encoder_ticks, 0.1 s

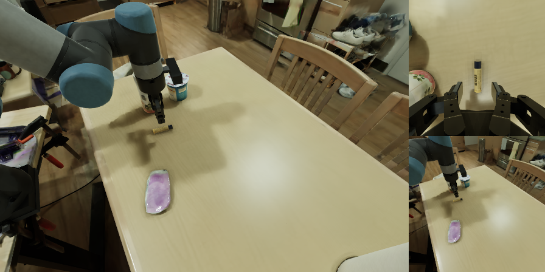R joints -193 -80 128 -138 -90 -1, 457 36 82, 0 1 -100, -19 -98 -1, 44. Camera 355 -431 530, 31 55 -78, 87 -50 0
-144,1143,3502,474,1026,2031,44

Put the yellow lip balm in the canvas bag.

-145,1157,3506,459,1025,2031,44
